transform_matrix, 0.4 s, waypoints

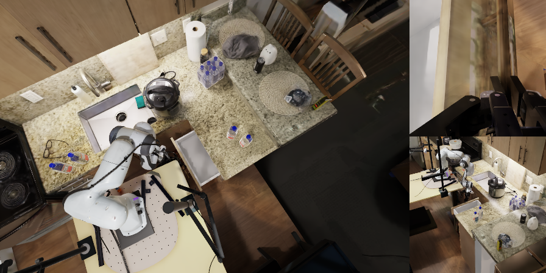R 358 150 -75, 63 -55 -55, -69 -8 -72, 13. Camera 412 -154 1458, 13 27 -96, 90 -44 0
matrix: -0.347 -0.693 0.632 0.358 -0.832 -0.083 -0.548 0.150 0.433 -0.716 -0.548 -0.075; gripper: 0.013

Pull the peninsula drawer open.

matrix: -0.333 -0.740 0.584 0.333 -0.831 -0.063 -0.553 0.147 0.446 -0.669 -0.594 -0.074; gripper: 0.030
